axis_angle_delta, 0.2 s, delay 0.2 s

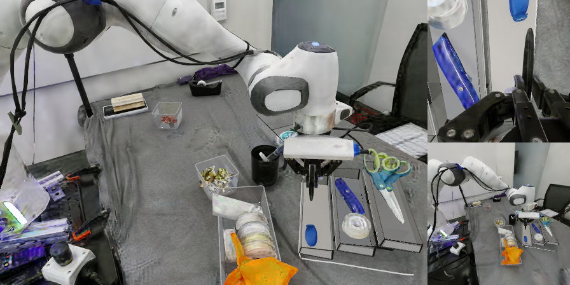R 691 -327 96, 8 -6 -100, -73 68 -10, 11. Camera 251 -734 618, 33 75 -57, 90 -44 -7

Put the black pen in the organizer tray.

position: 0.7 -0.4 0.1; rotation: -0.78 -0.21 0.59 1.6; gripper: 0.0
